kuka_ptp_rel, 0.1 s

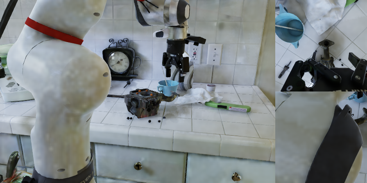R joints -28 23 20 -106 -11 127 -139, 619 -112 126, -3 0 -100, -70 -72 2, 88. Camera -369 -282 429, 89 30 -34, 32 -95 0

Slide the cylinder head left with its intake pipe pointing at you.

PTP_REL {A1 0.01, A2 -0.04, A3 0.02, A4 -0.08, A5 0.02, A6 -0.01, A7 0.02}
GRIP(87.4)
